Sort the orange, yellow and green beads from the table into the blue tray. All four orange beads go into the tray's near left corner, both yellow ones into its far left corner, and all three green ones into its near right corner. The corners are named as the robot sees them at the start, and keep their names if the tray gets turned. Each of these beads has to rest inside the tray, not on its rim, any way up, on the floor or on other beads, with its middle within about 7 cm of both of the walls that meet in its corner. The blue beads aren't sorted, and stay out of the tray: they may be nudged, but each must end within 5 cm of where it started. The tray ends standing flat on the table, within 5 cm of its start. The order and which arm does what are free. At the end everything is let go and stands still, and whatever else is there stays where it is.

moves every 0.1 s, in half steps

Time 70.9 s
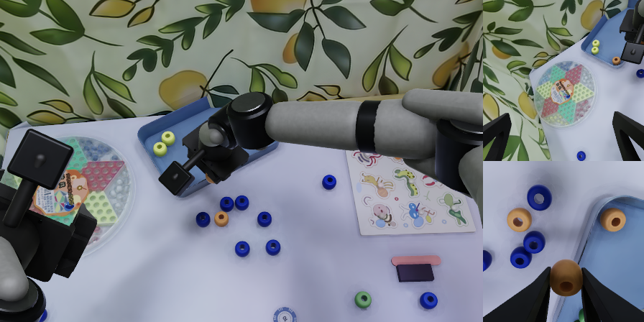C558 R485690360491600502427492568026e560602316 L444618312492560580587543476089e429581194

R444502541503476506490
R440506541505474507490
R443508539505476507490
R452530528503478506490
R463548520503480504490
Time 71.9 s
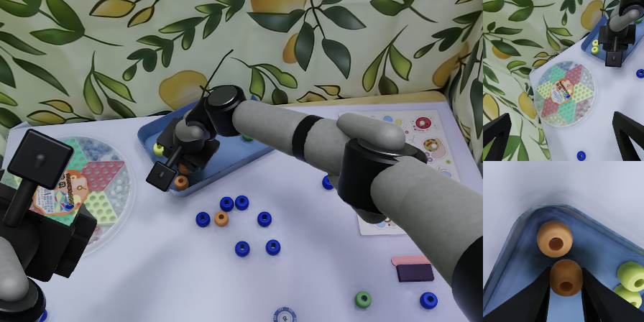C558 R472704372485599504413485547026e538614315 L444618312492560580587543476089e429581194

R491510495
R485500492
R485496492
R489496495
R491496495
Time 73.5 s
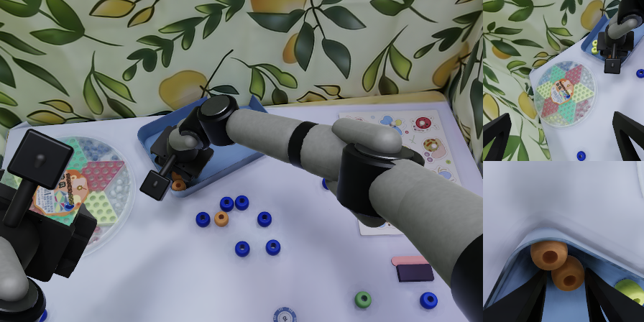C558 R468705368483599503413484546034e539614315 L444618312492560580587543476089e429581194

R506454499
R518432498501506496500
R533428494499514494500
R547448478497520490506
R557470463498524488506
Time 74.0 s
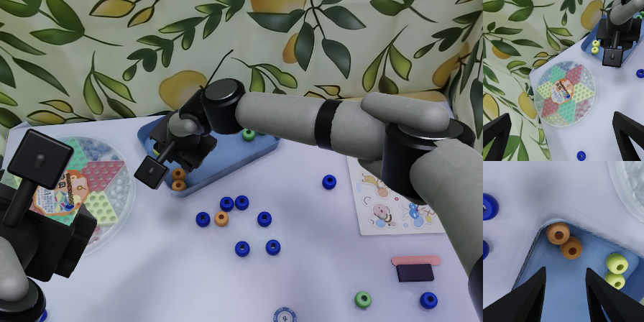C558 R472690364485599503418486555037e550606317 L444618312492560580587543476089e429581194

R554486458496520487500
R554494454495520489500
R554496452497524490500
R548502452497522490500
R541512463499520492500
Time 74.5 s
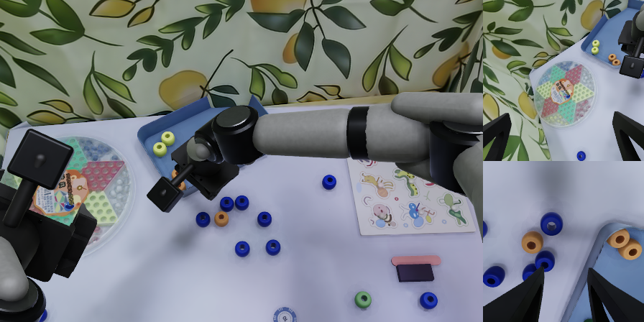C558 R484690351494600501428496570038e560601316 L444618312492560580587543476089e429581194

R534518472499518494500
R530522473499516494500
R523518477499512494500
R515514480499508496500
R507516489500506498500
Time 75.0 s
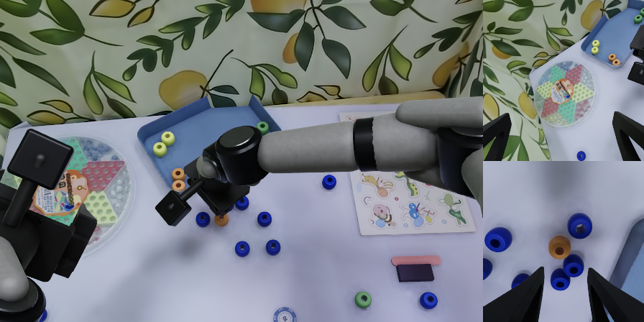C558 R489694346499600500436499577038e562602315 L444618312492560580587543476089e429581194

R507518495500506498500
R505520495
R504516497500504498500
R500514498
R500514498500504498500
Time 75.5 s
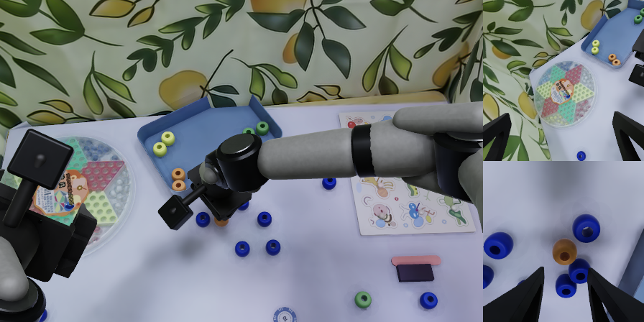C558 R490697345499600500439500579038e562604315 L444618312492560580587543476089e429581194

R500516498
R500512498
R501508496
hold
hold
hold
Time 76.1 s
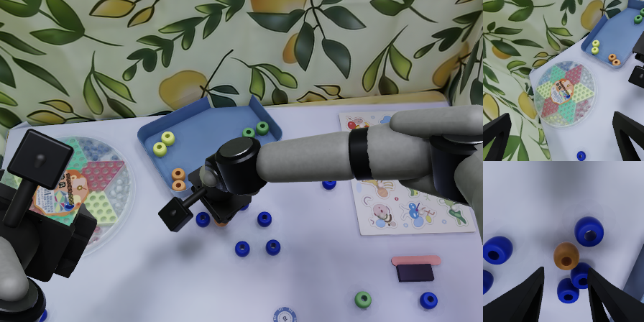C558 R490699344500600499440501580038e561605315 L444618312492560580587543476089e429581194

R500506500
R498510500
R500514502
R500514502
R500514502
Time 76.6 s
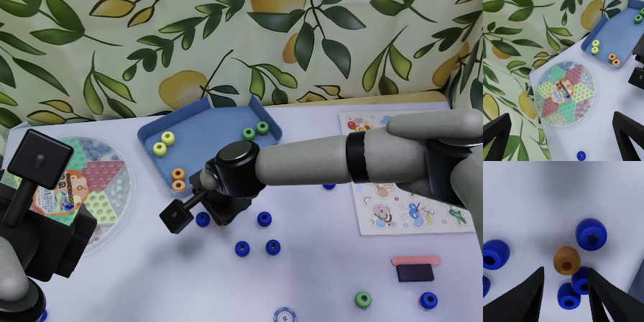C558 R491702345500600499440501580038e561607315 L444618312492560580587543476089e429581194

R498510502
R498510500
R498512500
R498514500
R498514498
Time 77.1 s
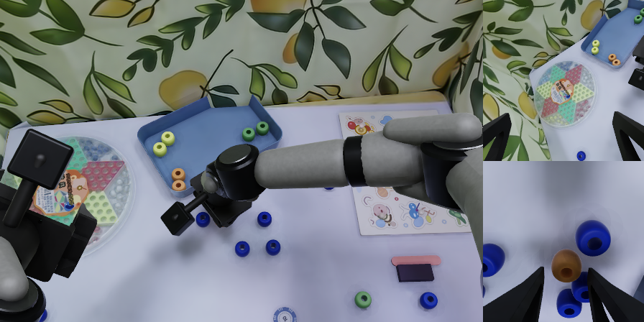C558 R491704345501600500441501580038e560608315 L444618312492560580587543476089e429581194

R496512498
R496512499
R498512500
R498512500
R498508500
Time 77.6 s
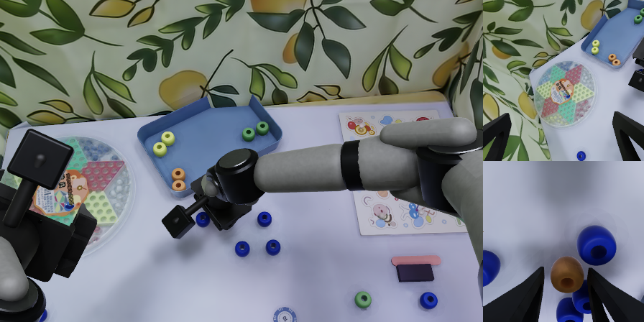C558 R491707345500600500440501580038e560610315 L444618312492560580587543476089e429581194

R496504499
R496502499
R496502499500498500479
R498502500500500500479
R498500500500498500489
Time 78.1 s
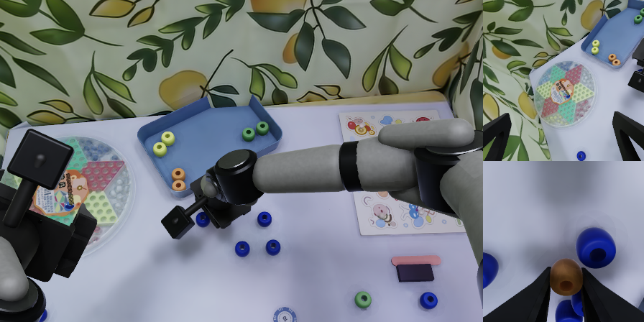C558 R491707345500600500440501580026e559610315 L444618312492560580587543476089e429581194

R498500500500500500493
R500500500500500500493
R500500500500500500493
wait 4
R502472500500500500475
R502444500
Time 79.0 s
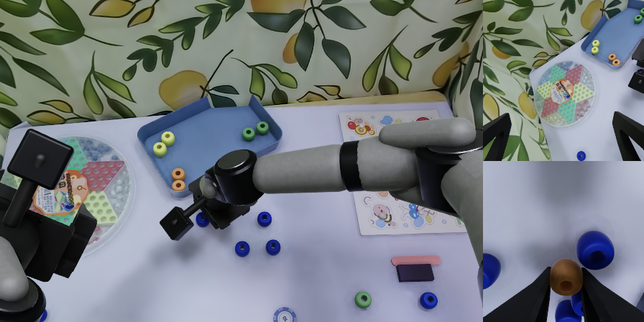C558 R490705344500600500439500579026e559609315 L444618312492560580587543476089e429581194

R494418519500504498490
R489410539500508498490
R477434556502508500490
R470466559500508500490
R469488553
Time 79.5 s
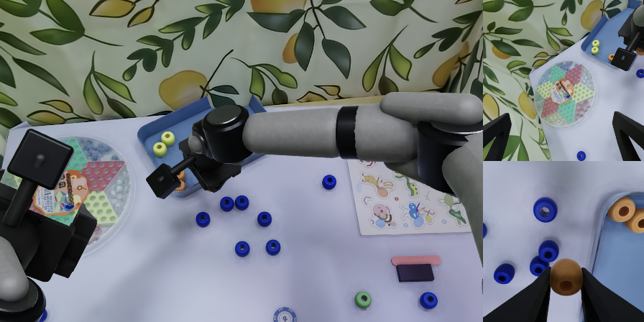C558 R486690356500600501444499583026e556602316 L444618312492560580587543476089e429581194

R462500548498502500490
R459506553498504500490
R460510547
R468534528
R476550513498500502490
